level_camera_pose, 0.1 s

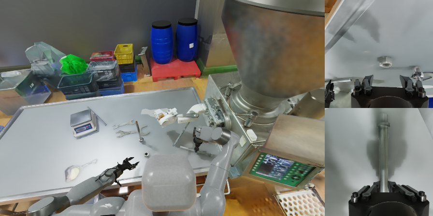R 274 1252 628, 2 100 -1, -33 0 -94, 19. L -262 1160 510, 50 57 65, -79 0 61, 64. Camera 1266, -2 72 69, 100 3 0
R569813407502600499467500406019 L434790378550557565421500561064

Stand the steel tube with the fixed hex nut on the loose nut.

R568807406501600499467500406000
